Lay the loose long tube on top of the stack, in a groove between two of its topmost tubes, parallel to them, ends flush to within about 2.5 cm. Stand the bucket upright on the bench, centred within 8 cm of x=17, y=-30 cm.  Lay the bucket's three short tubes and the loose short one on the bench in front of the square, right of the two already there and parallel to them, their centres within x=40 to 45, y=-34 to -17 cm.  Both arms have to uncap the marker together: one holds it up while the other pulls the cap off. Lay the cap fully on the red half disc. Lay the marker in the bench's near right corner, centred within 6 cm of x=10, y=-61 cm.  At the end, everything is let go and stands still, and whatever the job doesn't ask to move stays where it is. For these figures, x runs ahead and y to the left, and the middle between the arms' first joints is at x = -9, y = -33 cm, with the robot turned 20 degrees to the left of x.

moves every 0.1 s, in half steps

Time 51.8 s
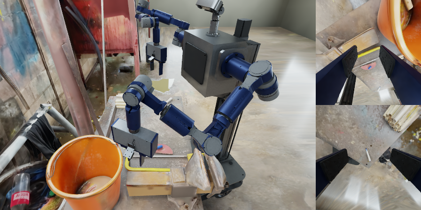C535 R494631542500600500437500578085e465551607 L478644368495599510409491540047e540606358

L442440431493482510510
L436438436493482510513
L432438438493482510511
L462462465496490507500
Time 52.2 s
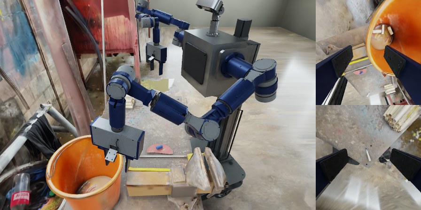C535 R494631542500600500437500578085e465551607 L465632354487599504405486528063e536592357

L492490492
hold
hold
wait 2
L500510500
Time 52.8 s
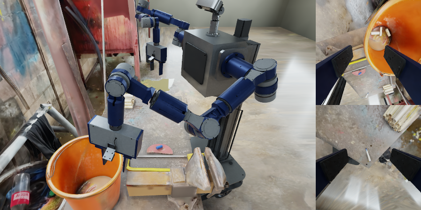C535 R494631542500600500437500578085e465551607 L464631353486599503405486527064e535591357

L499522501
L496528501
L497528500
L497526500501500499494
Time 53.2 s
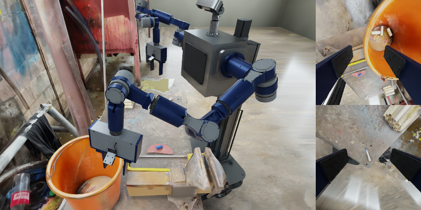C535 R494631542500600500437500578085e465551607 L464637354486599504405486527062e536594358

L496526501501500499494
L496526501e497524511
L499528501e499526513
L497528503500500500495
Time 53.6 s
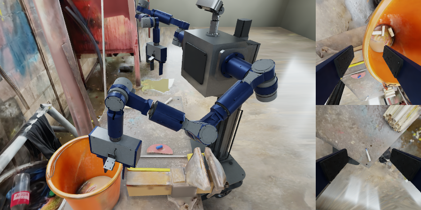C535 R494631542500600500437500578085e465551607 L463642354487599504405486527058e536598359

L496528501500500500495
L496526501
L497526500
L497526500500500500495
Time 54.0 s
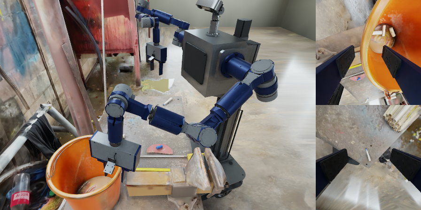C535 R494631542500600500437500578085e465551607 L462648354486599504405486527054e536601360

L499526501500500500495
L499526501
L496524501
L497512500500500500460
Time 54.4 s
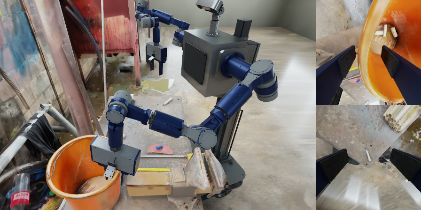C535 R494631542500600500437500578085e465551607 L461653354486599504405486527040e537603360

L500502500500502500460
L500500500500502500472
L500500500500500500484
hold
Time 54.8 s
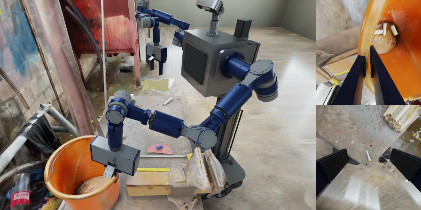C535 R494631542500600500437500578085e465551607 L461653355486599504405485529005e537603360

hold
hold
L500468506
L497436511500502500496
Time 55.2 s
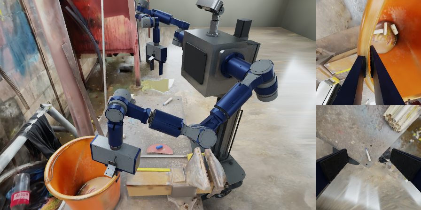C535 R494631542500600500437500578085e465551607 L462650355488599504405487527005e536601360

L496420518500504500496
L491410525499506501496
L497410525499508501496
L501412527500508503496
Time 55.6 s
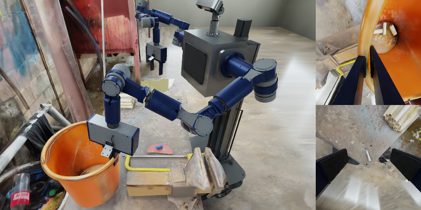C535 R494631542500600500437500578085e465551607 L462632359488599504406488532005e532591362

L518418530501512501496e486470517
L533422533500516500496e489480514
L547434533500518500496
L557442534501520501496
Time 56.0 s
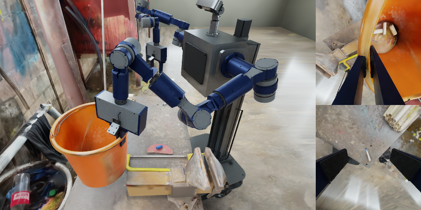C535 R494631542500600500437500578085e465551607 L470616367489599506411487543005e530587364

L562450531499520501496
L562454531499520501496
L549462527500514500496
L538470521500508500496
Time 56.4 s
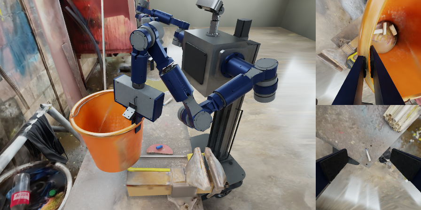C535 R494631542500600500437500578085e465551607 L483607373489599507416487553005e530587364

L520484511
L503496503
hold
hold
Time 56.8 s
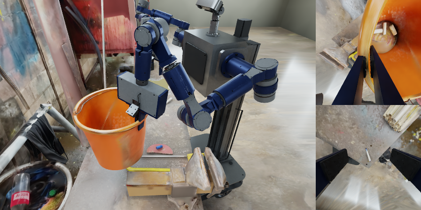C535 R494631542500600500437500578085e465551607 L484605374490599507417487554005e530587364

hold
hold
hold
hold
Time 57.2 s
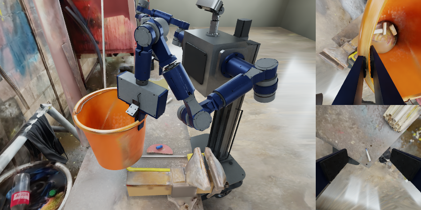C535 R494631542500600500437500578085e465551607 L484605374489599507417487554005e530588365

L497514517499508499496e496510510
L490556566494526494496e486540534
L490604629493550493496e479576564
L504632685496570493496e480604593
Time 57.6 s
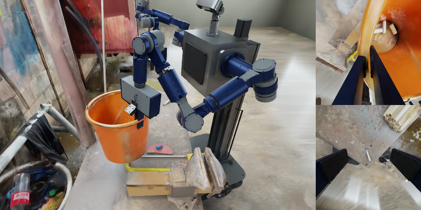C535 R494631542500600500437500578085e465551607 L482620393494600505433492574005e528598374

L531636723501580493496e489612613
L559618738511582497496e503608622
L578586722518574501496e515592615
L575550680518558504496e520566593
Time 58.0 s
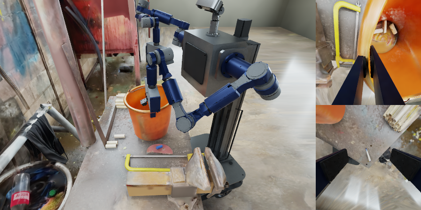C535 R494631542500600500437500578085e465551607 L495642440500599515485485598005e528618397

L552524609513534501496e516538558
L523508540506512500496e506514523
L504500507
hold
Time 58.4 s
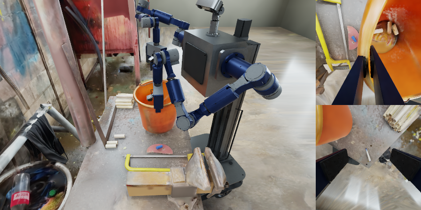C535 R494631542500600500437500578085e465551607 L499644449500598519495481598005e529623403

hold
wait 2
L500512500497500500496
L500524500493500501496
L500528500492500500496
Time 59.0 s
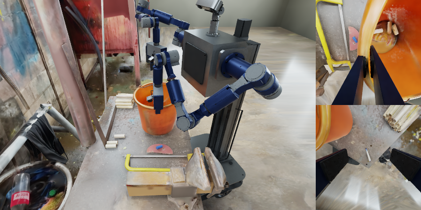C535 R494631542500600500437500578085e465551607 L499647449500599516495484599005e530623403

L500528500492500500496
L500522497
L500518497
L500518500
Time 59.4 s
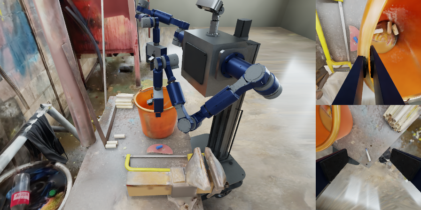C535 R494631542500600500437500578085e465551607 L499652449500599513495487599005e531625402

L500516500
L500510500500500500540e507512510
L500504500500500500540e506510511
L501500501500500500527
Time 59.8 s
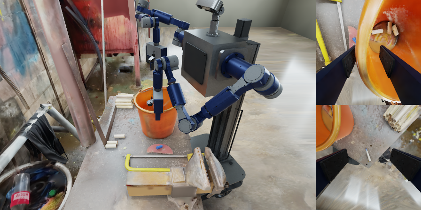C535 R494631542500600500437500578085e465551607 L499653450499599514495486599046e532627403

L501500499500500500506
hold
hold
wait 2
L500462494
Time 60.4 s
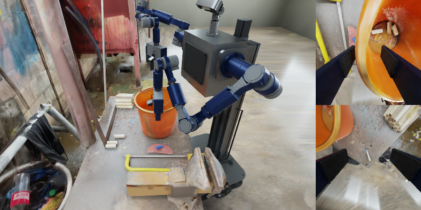C535 R494631542500600500437500578085e465551607 L499652449499599514495486599050e531626404

L500424489
L497420472
L494428458
L493436445e477448455
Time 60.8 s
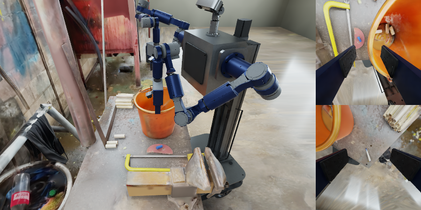C535 R494631542500600500437500578085e465551607 L499636443500599514495486599050e526617404

L490442434e482448434
L490446428
L492446426
L492446429e496444431
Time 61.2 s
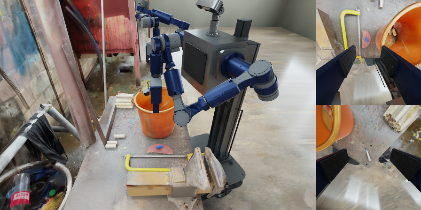C535 R494631542500600500437500578085e465551607 L497624428499599514496486599050e524607393

L490446431e500438421
L496468459
L497490489
hold
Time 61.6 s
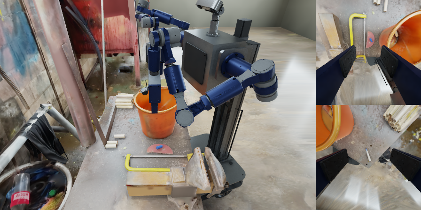C535 R494631542500600500437500578085e465551606 L496618420499599514495486599050e524600383

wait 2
R497500494500496500500e496500493
R489498477501488501500e490500473
R480498455501476504500e482500448
R477498435500464506500e477502426
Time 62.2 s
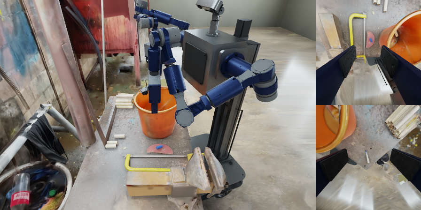C535 R491631536498600500428498569085e463551599 L496618420499599514495486599050e524600383

R480498415501456507500e476504408
R486500401503450506500e479508388
R494502390503444506500e486514381
R506504384503444506500e496518377
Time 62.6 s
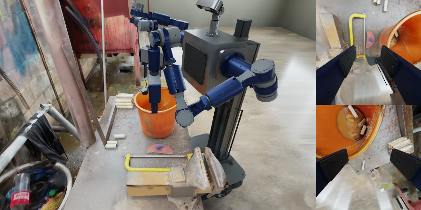C535 R488631514493600500407494535085e459553575 L496618420499599514495486599050e524600383

R520506384501444504500e506522376
R531510390503444503500e516526383
R540510398504448501500e523526390
R542510412503456500500e527524405
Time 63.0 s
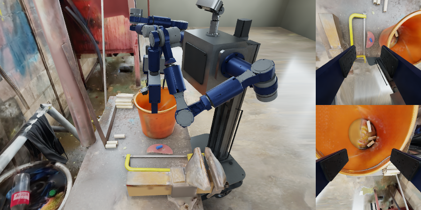C535 R495632491492600499400492495085e462558551 L496618420499599514495486599050e524600383

R542508429501464501500e527522422
R534506449501472501500e523516443
R523504472501484499500e514510469
R508502492e504504490
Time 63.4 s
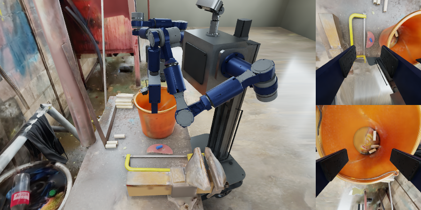C535 R501633482492600498403492478085e466562540 L496618420499599514495486599050e524600383

hold
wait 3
R496524490e499514496
R484586473500504497500e494552489
R475658463499508496500e493594487
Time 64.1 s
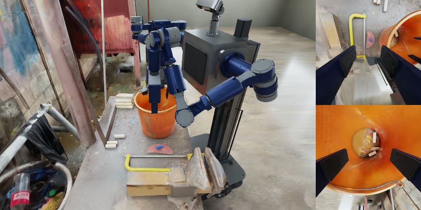C535 R498646477493600498402493480085e466569539 L496618420499599514495486599050e524600383

R473708470e497620486
R483716486501498501500e508622486
R494686500503494503500e516606490
R503618506500494503500e513568496
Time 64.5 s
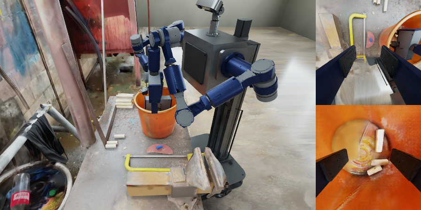C535 R495687475492600499403492479085e467591537 L496618420499599514495486599050e524600383

R503546506e506526500
R501508501
hold
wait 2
R496510499
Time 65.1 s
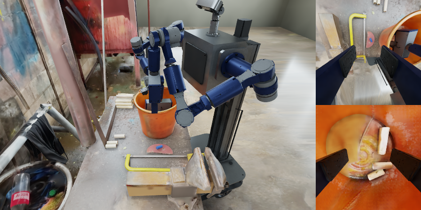C535 R495691475492600498403492478085e468594537 L496618420499599514495486599050e524600383

R492522500
R489526500
R490526499
R494526500
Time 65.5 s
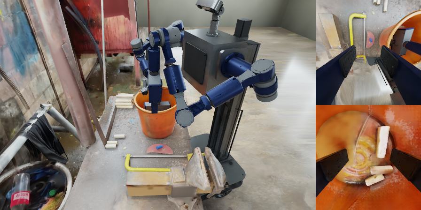C535 R493696475492600498403492479085e468597537 L496618420499599514495486599050e524600383

R497526500
R497522500
R499520501
R500512500500498500460
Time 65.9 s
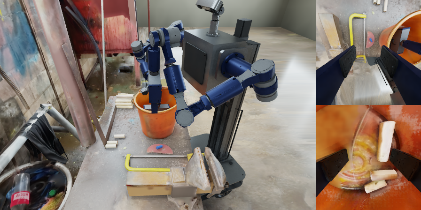C535 R493700475492600498403492478074e469600537 L496618420499599514495486599050e524600383

R500502500500500500460
R500500500500500500460
R500500500500500500460
R500500500500500500468
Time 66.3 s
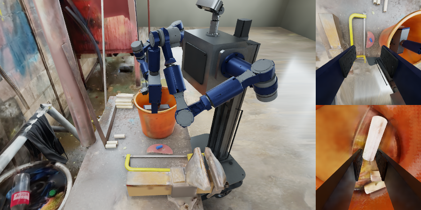C535 R493701475492600498403492478025e469600537 L496618420499599514495486599050e524600383

R500500500500500500475
R500500500500500500476
R500500500500500500476
R503466503
R504432507
